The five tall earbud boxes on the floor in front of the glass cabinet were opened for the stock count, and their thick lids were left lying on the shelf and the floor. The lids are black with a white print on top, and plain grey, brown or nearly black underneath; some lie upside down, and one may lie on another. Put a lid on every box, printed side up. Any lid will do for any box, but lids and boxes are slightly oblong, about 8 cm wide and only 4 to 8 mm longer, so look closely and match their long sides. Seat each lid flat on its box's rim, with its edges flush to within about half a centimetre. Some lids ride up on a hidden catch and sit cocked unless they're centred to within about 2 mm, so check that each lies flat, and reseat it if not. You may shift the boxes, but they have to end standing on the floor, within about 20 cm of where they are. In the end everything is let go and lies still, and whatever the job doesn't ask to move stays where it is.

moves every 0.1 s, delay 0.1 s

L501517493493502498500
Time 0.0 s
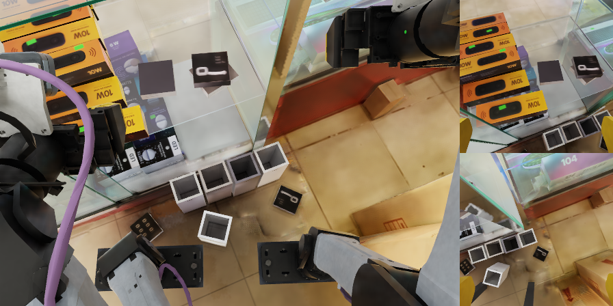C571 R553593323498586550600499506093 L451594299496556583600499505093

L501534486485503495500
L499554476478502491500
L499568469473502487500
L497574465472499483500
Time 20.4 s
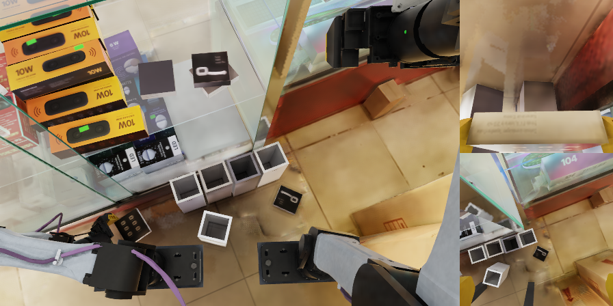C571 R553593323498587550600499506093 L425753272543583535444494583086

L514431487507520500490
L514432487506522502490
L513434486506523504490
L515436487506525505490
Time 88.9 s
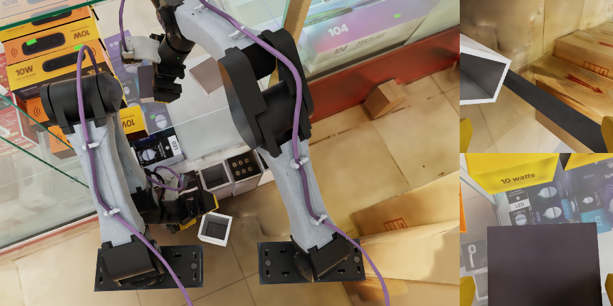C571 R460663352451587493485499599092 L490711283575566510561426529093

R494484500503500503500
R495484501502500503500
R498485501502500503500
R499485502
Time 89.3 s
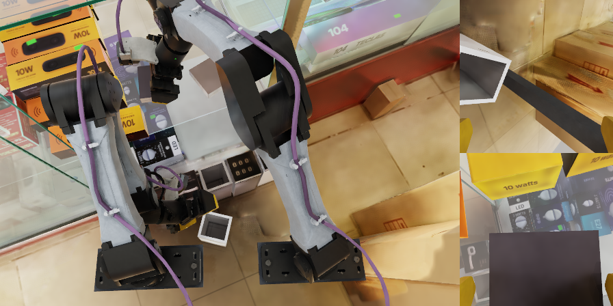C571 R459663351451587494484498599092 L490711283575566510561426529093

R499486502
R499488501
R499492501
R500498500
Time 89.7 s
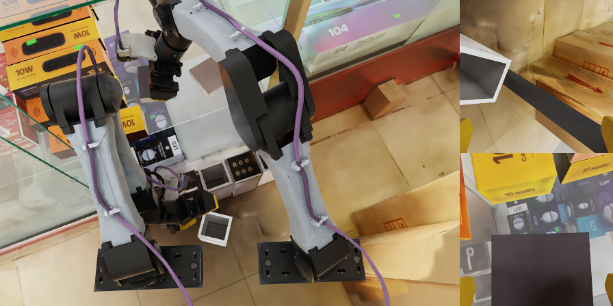C571 R459659352449586496484496599092 L490711283575566510561426529093

hold
R500502499
R499502499
R500502499
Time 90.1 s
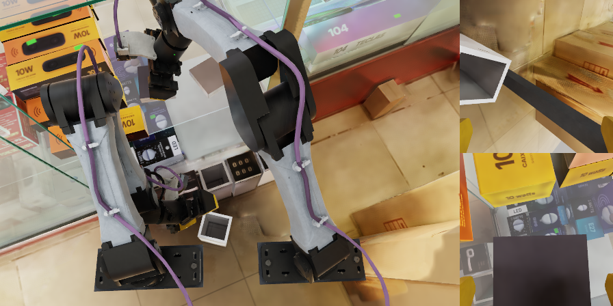C571 R458658352448586495484496599092 L490711283575566510561426529093

R500502500
R500502500
R500502500
R500502500
R500502500
R502505502499501499500
R504508505
R504511506
R503513505498501498500
R503513505
R503513505
R504516503498501498500
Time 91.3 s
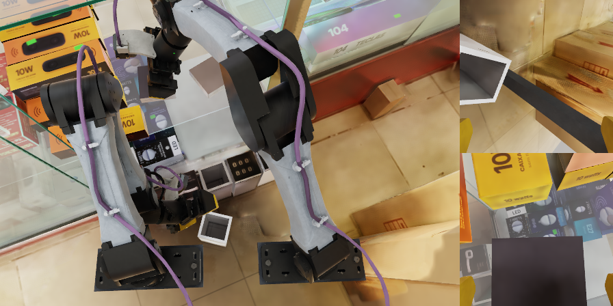C571 R458657352448585496485495599092 L490711283575566510561426529093

R504517502497501498500
R504518502497501498500
R504517501497501498500
R503516501497501498500
R502512501
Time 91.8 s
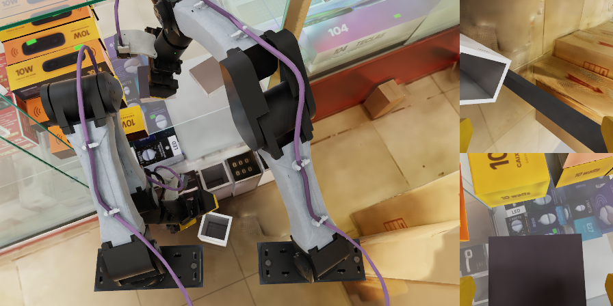C571 R458659353448585496485496599092 L490711283575566510561426529093

R501506501
hold
R499497501
R499497501
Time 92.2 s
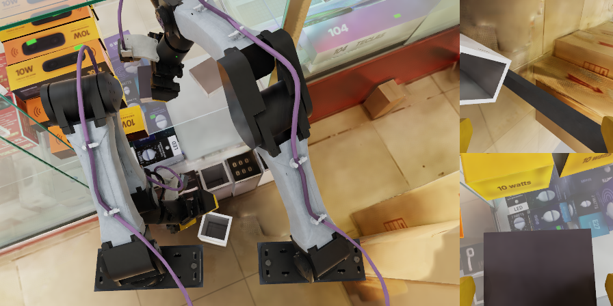C571 R459662353449586494485498599092 L490711283575566510561426529093

R500497501
R500497501
R500498500
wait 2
R499503497500499499500
R497507495499497499500
R497511495499497498500
R498514495499497498500
R499517496498498498500
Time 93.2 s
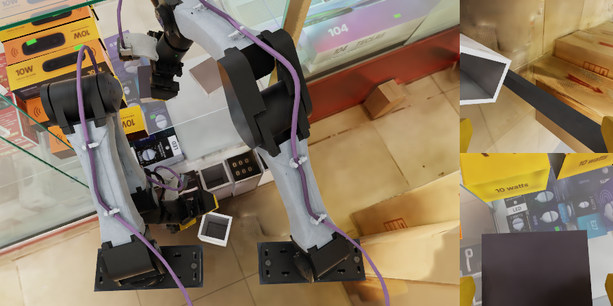C571 R459662353449586494486498599092 L490711283575566510561426529093

R499517497498498498500
R499518497498497498500
R498516498499497498500
R498512498499497499500
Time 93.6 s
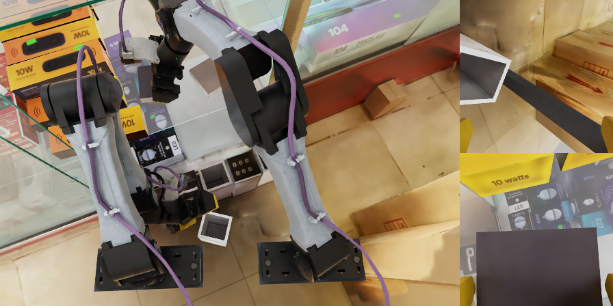C571 R459665353450586493485500599092 L490711283575566510561426529093

R498508497
R499506497
R498506497
R498506497
R498506496
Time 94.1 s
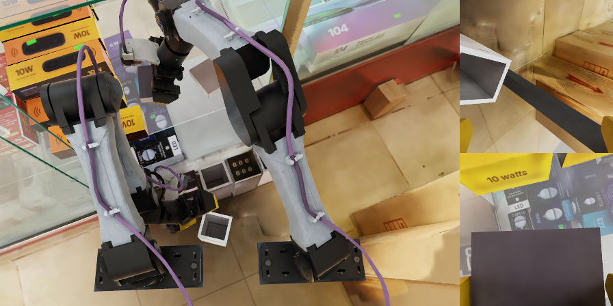C571 R459666353450586492485500599092 L490711283575566510561426529093

R500506496
R500504497
R500503497
R500502497
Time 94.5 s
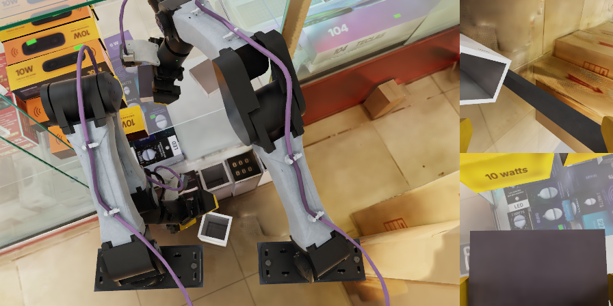C571 R459668353451587492484500599092 L490711283575566510561426529093

hold
hold
hold
R499499499500500500469
R499500499500500500469
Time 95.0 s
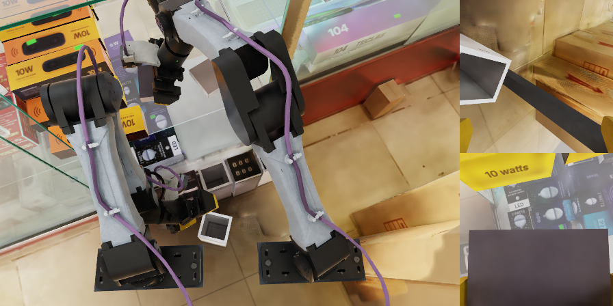C571 R459668353451587492483500599090 L490711283575566510561426529093

R499500499500500500476
R499499499500500500476
R500500499500500500476
R500485501502501501490 L502484505503499497500
R500470504505502503490 L504468510505499493500
R499459507507504504490 L507454511507499490500
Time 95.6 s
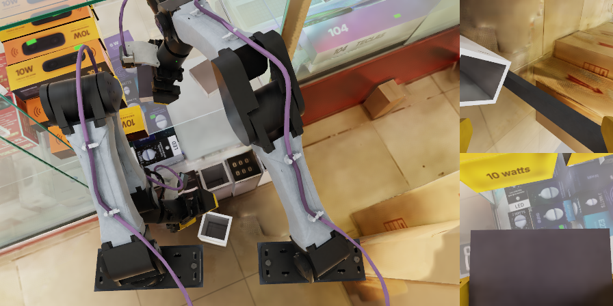C571 R458668353451587491483500599087 L490710284575566511561426527093

R498449510509507506490 L511447505506499486500
R503440517513515508490 L514446498505499484500
R508436525517523509490 L514446495505499483500
R517440531519530511490 L513446497508499483500
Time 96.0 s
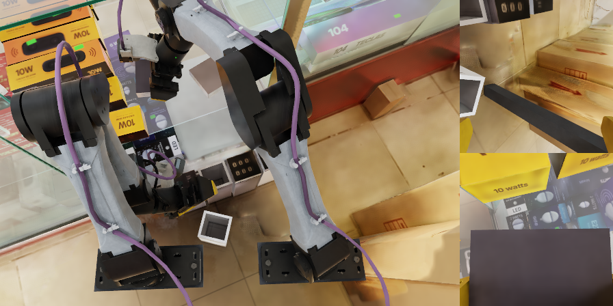C571 R459661353448585497489497599087 L491696291579558520556419517093

R523445538522535512490 L512446500510499484500
R530446539525538514490 L511447501511500484500
R537442542528541517490 L511447501512500484500
R542432537533537519490 L509448502513501484500
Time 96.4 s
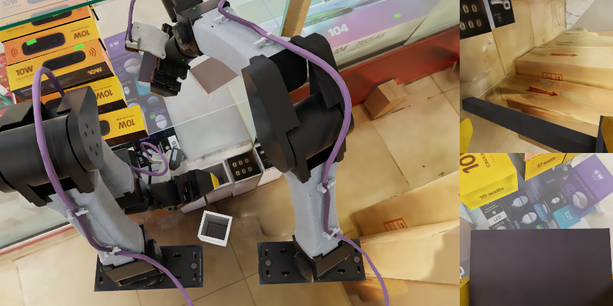C571 R465654354445581521516486598087 L493680293584547528547412505093

R544422532538534520490 L509448501513501485500
R546416518545521513490 L507447503514502486500
R546414505549510506490 L506446504514503487500
R539421491549494494490 L505445505515504489500
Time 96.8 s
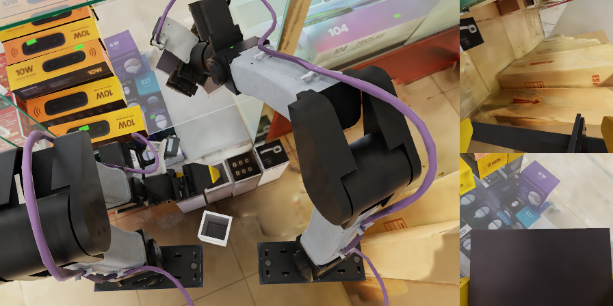C571 R479644354446566551541467585087 L494665296588534533539409488093

R532429482547482483490 L503442510518505492500
R524435476543474477490 L501437513523505496500
R520442468539469474490 L501434514526505500500
R519454457532466474490 L503445511522506501500
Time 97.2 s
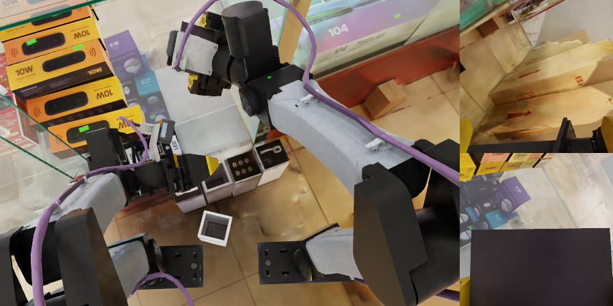C571 R487627347442551563519433571087 L494648300590524537537413467093

R520467448526464474490 L504456509518506501500
R528476435512469485490 L508476505508507499500
R535479426499474495490 L509487503503508498500
R539482433480490510490 L511489503502508498500
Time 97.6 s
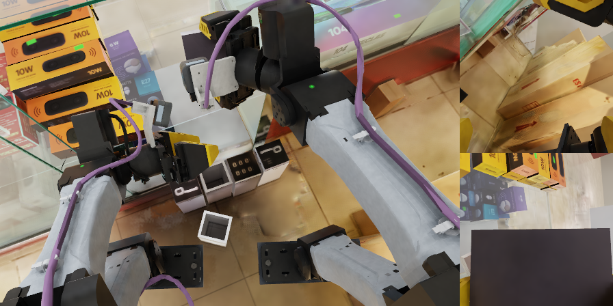C571 R495615333432550554484418555087 L495637304590522537539421452093

R537485441466504522490 L511488505503509498500
R529490458459514527490 L512488504503509498500
R523490470457520529490 L511488505503509498500
R516495481456523528490 L508490503503506498500
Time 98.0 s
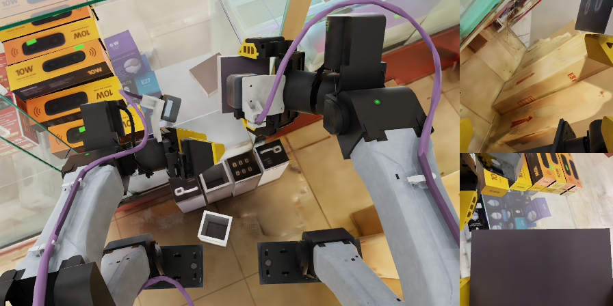C571 R508614320426553543500437578087 L498636304593522530535421450093

R513499488454524528490 L505491502503504498500
R510500491454524528490 L503492502503503498500
R509500492454525528490 L503493501502503498500
R506498491454526528490 L503493501502503498500
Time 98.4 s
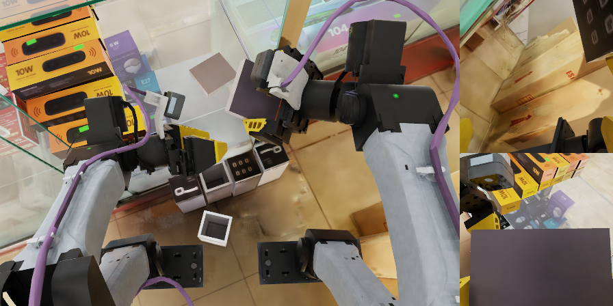C571 R513616317423552537532481593087 L499635305593522528534421449093

R504498491453526529490 L503492502503503498500
R503502491449526530490 L502493502503503498500
R503508491445527531490 L502495501502502498500
R501512490442526531490 L501498500
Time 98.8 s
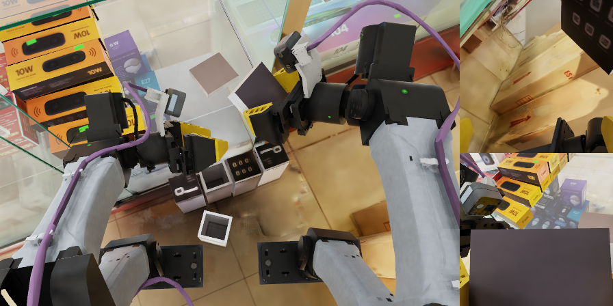C571 R515617316420549534553531579087 L499634305594520527532422446093

R500513489440526530490
R498512490440525529490
R498513490440525529490
R497514490440524528490
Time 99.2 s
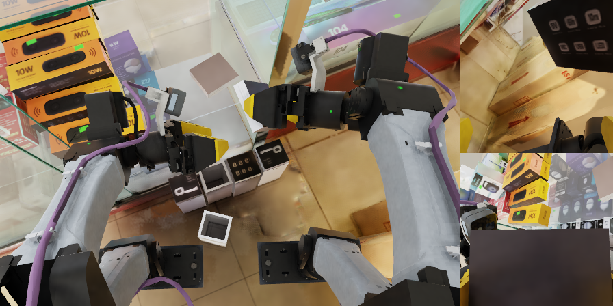C571 R515621314415545528552579533087 L499633305595519526531422446093

R496514491439523527490
R494515492439522526490
R492516491438521525490
R489518489441518522490
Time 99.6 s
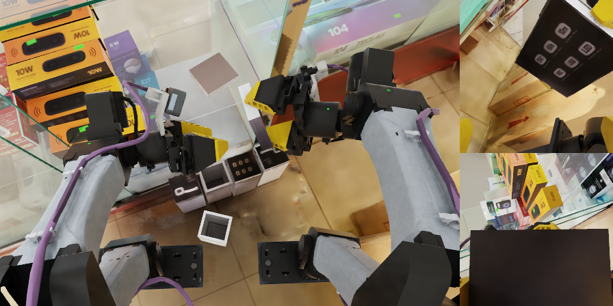C571 R513627311411540522532589469087 L499633305595519526531422446093

R487518490445515519490
R488515490460509514490
R489512490473505509490
R494505494486503505490
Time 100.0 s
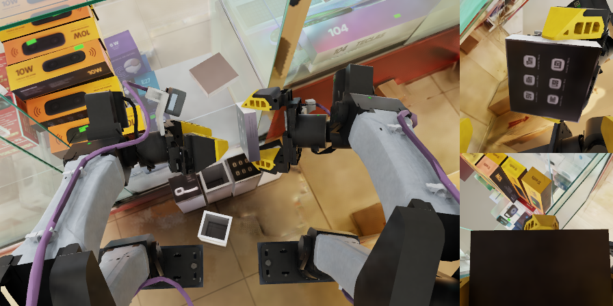C571 R510634308408536514513564424087 L499633305595519526531422446093

R496501496493502504490
R499498498497501503490
R499499498
R499499498
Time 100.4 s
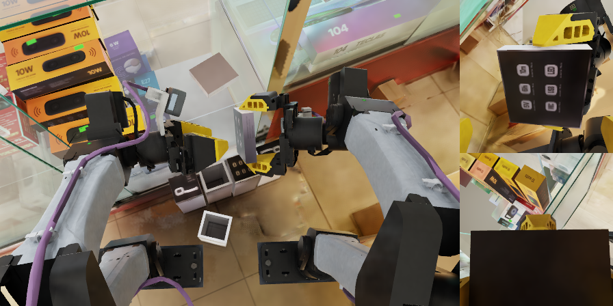C571 R509635307407535512511558419087 L499633305595519526531422446093

R499498498
R500498498
R500499498
hold
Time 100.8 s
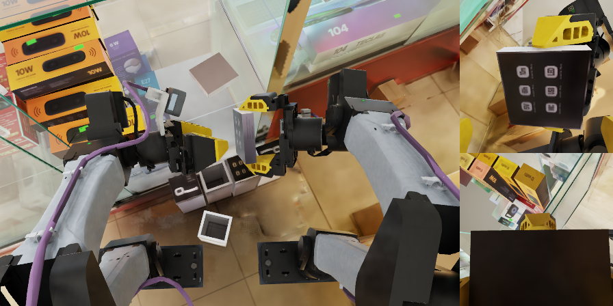C571 R509635306407534512510557418087 L499633305595519526531422446093

hold
hold
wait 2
L504500501499501500500
L508500503498503499500
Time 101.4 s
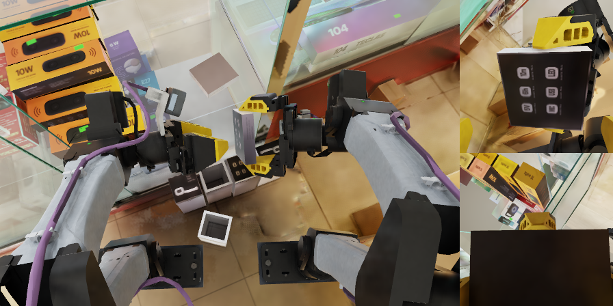C571 R508635306406533512510557418087 L499633305595519526531422446093

L511500504498505499500
L512500506499505499500
L514499506500506499500
L515497507501507500500
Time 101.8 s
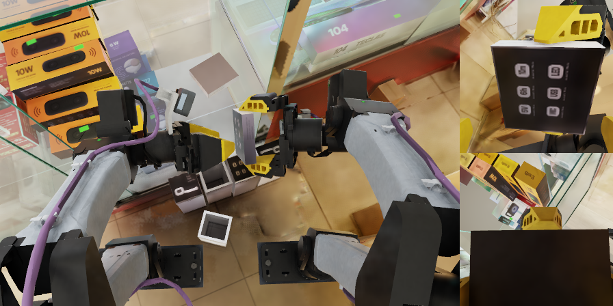C571 R508635306406533512510557419087 L503635304596519519527419448093

L515497507501508500500
L514495508502507500500
L513492510504506500500
L512491509504506500500
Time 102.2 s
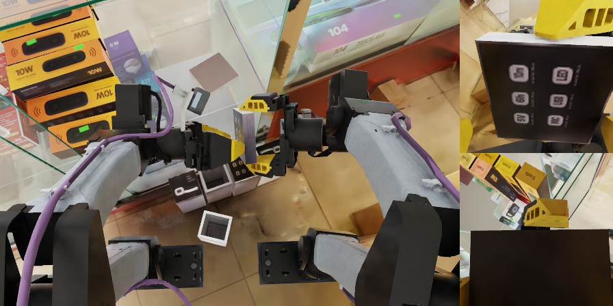C571 R509635307407533513509558419087 L508637304598519511522416450093

L514491508504507500500
L511491509504505500500
L507492508504503500500
L503492507504501500500
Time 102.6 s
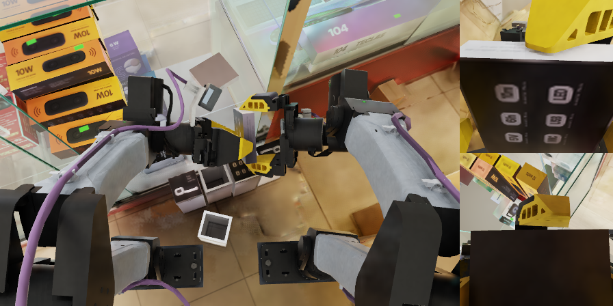C571 R509635307406533513509558419087 L512636304598519504518416449093

L501492509504500500500
L501492509504500500500
L501492509504500500500
L501492508504500500500
L501494507503500500500
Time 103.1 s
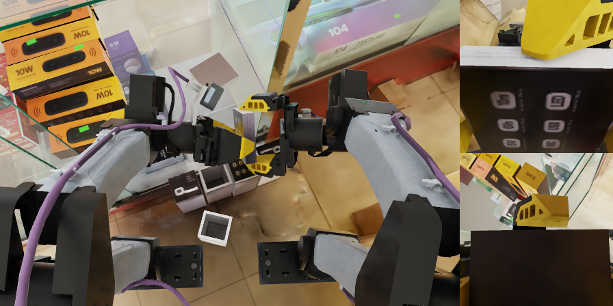C571 R509635306406533513509558419087 L512635305598519504518417447093

L501497504
L500499502
hold
hold
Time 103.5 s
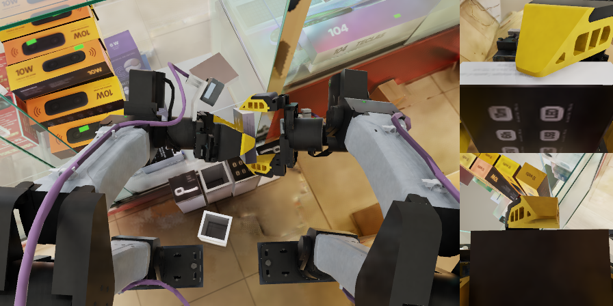C571 R509635306406533513509558419087 L512634306598519504518418446093

hold
hold
L500500500500500500470
L500500500500500500470
L500500500500500500483
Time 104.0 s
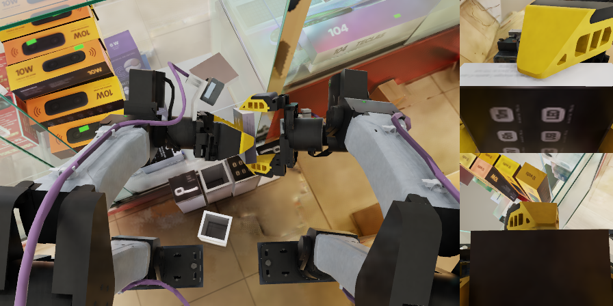C571 R509635306406533513509558419087 L512634306598519504518418446081

L500500500500500500483
L500500500500500500483
R500500500500500500514
R500500500500500500507
R500500500500500500506
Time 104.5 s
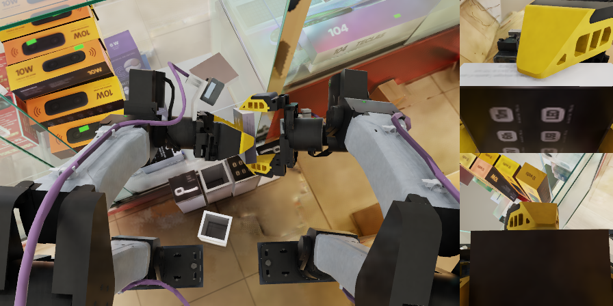C571 R509635306406533513509558419089 L512634306598519504518418446081

hold
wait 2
R504497500503502499500
R508493501507504499500
R515497502507507498500
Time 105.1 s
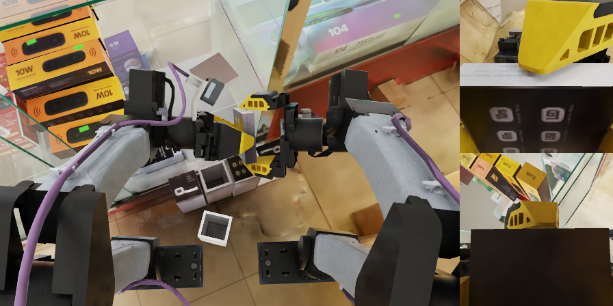C571 R509634306407533513509559420092 L512634306598519504518418446081

R520503504505510497500
R532515504499514490500
R541524503496517484500
R555533499490517467500 L499518500502499508490
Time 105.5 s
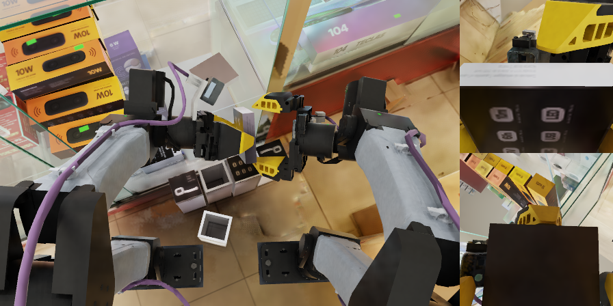C571 R513634307409534523503562422092 L512634307598519504518418446081

R563541492484515454500 L497536500504497515490
R573538489482512445500 L494564496507498526490
R584530491483510439500 L492584491508499535490
R590526490482507439500 L487600484512504543490
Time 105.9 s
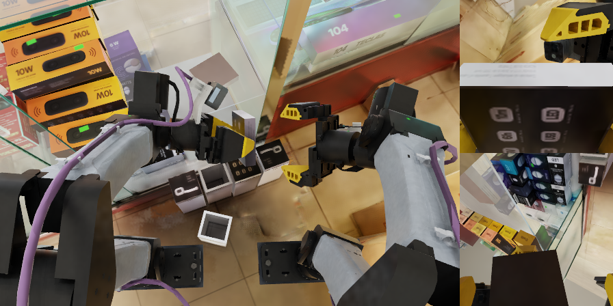C571 R532644306435569532510550414092 L512643307595531506529423443081

R593526488480505439500 L483606483516509548490
R586520487482504445500 L478603484521516550490
R580514488484504451500 L474599485524521551490
R560506493489503464500 L471590486526527549490
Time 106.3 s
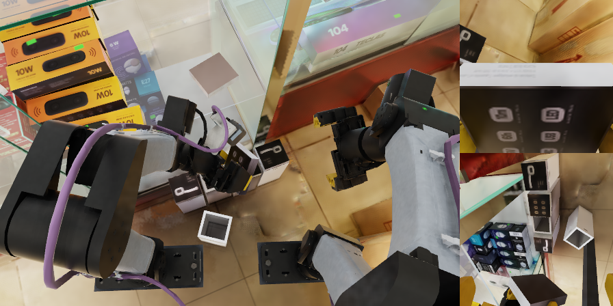C571 R553651304479595522527528408092 L511674300573568500550446432081

R544502499493502474500 L470582487527530547490
R531499504497501483500 L468574487526534544490
R524498506498501488500 L467568486525536542490
R521497507500501490500 L465562485523538539490
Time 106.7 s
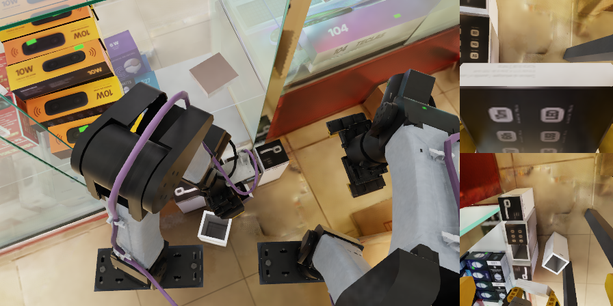C571 R561653300497599515531515406092 L506699292536593496536482409081

R519497508500501491500 L464557484521540537490
R518496508500501491500 L465549483516537532490
R517496509501501492500 L467543484513534528490
R515496508501501493500 L474532490509524520490
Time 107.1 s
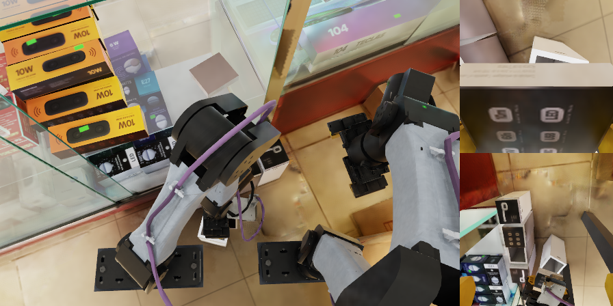C571 R562653301499599514531513406092 L498719282502600500497500400081

R511497506501501494500 L479524493506516515490
R508498503500501496500 L484515497504508510490
R504499501 L487511497503504508490
L486510496501502508490
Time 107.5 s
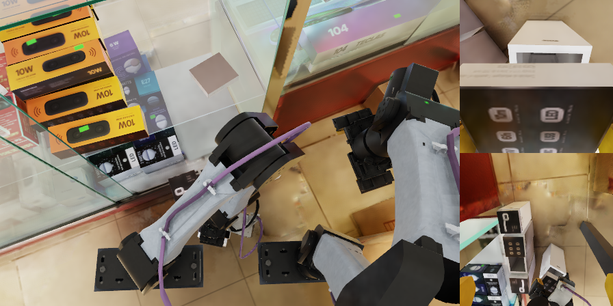C571 R566652302505599515532512406092 L497728279493600504480502402081

L486510495501501508490
L485510495501501508490
L484510494500501508490
L484506495501500508490
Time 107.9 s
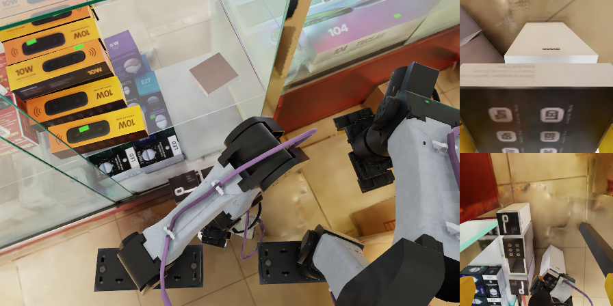C571 R566652303506599515532512406092 L498732279492600504477502403081

L484502496501499507490
L483499495501499507490
L482498495501499507490
L482498495501499507490
